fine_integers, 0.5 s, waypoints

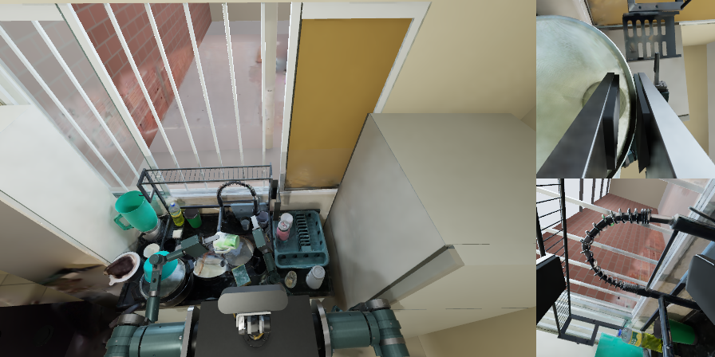R 492 0 541, 96 27 7, 14 -25 -96, 80. L 443 205 484, 31 -94 15, -11 12 99, 8. Camera -73 -21 1544, 65 -4 -76, -6 -100 1
49246,-19,54110,-14318,7988,-12526,8000,44255,20547,48450,14210,1780,3166,763

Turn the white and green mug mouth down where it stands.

47097,3322,54712,-14224,5009,-11548,7932,44256,20545,48438,14211,1778,3168,0
